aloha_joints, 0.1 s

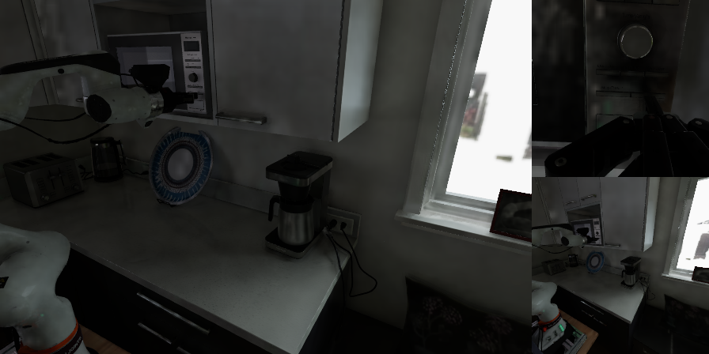R joints -48 -43 39 -127 119 163 85, 570 -19 593, 100 -3 0, -3 -100 1, 0. Camera -237 -726 712, 82 44 -37, 47 -88 0
[-0.843, -0.755, 0.684, -2.220, 2.082, 2.852, 1.481, 0.00]

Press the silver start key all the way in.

[-0.888, -0.698, 0.719, -2.157, 2.086, 2.856, 1.476, 0.00]
